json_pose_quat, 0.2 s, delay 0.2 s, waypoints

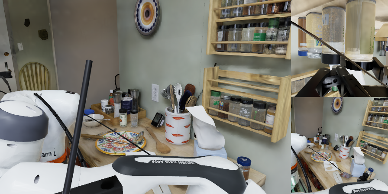R 405 -398 101, 68 69 -25, -71 70 0, 48. Camera -130 -726 542, 58 77 -26, 80 -60 0
{"arm": {"position": [0.405, -0.398, 0.101], "rotation": [0.564, -0.305, 0.730, 0.237], "gripper": 0.048}}

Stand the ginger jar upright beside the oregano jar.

{"arm": {"position": [0.407, -0.399, 0.098], "rotation": [0.562, -0.308, 0.731, 0.235], "gripper": 0.008}}
